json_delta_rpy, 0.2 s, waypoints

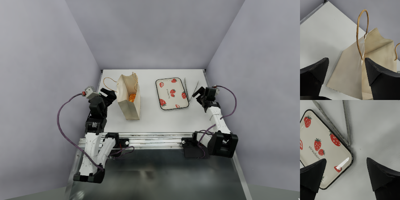R 313 -353 157, 72 -23 -66, -57 -74 -36, 87. L 244 312 322, 94 20 -27, 32 -78 54, 76. Camera -172 46 972, 50 -1 -86, -1 -100 0

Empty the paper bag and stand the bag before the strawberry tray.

{"left": {"position": {"x": -7.8, "y": -16.4, "z": 17.2}, "rotation": {"roll": 11.0, "pitch": 6.3, "yaw": -10.5}, "grip": 0.74}}
